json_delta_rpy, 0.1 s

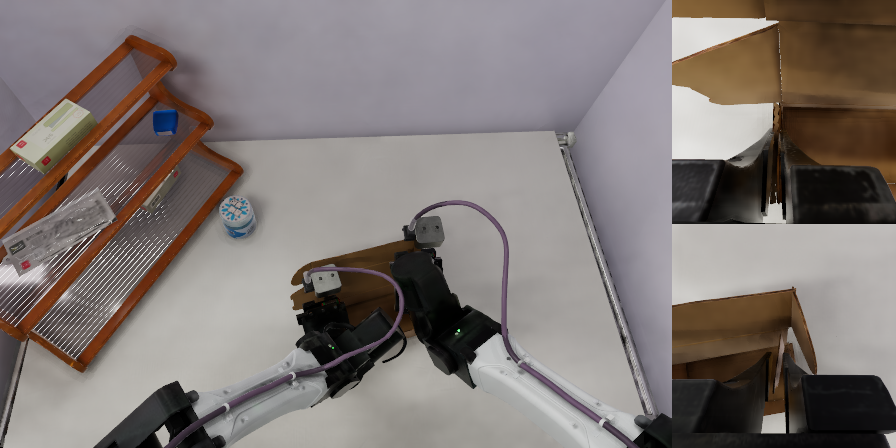R 368 -133 111, 80 4 -60, 6 -100 1, 14. L 312 18 44, 74 19 -65, 25 -97 0, 8. Camera 58 13 918, 46 -3 -89, -4 -100 1

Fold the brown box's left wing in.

{"right": {"position": {"x": -9.6, "y": -2.4, "z": 8.3}, "rotation": {"roll": -0.4, "pitch": -0.1, "yaw": 2.9}, "grip": 0.34}, "left": {"grip": 0.00}}
